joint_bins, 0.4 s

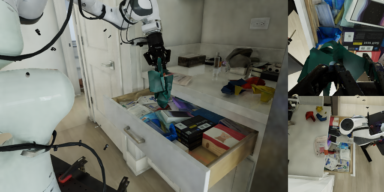R joints 57 41 -71 -94 18 101 103, 606 -54 118, -18 -30 -94, 86 -51 0, 38. Camera -122 -368 316, 81 45 -38, 48 -88 -3

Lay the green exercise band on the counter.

127 126 130 128 126 129 129 0
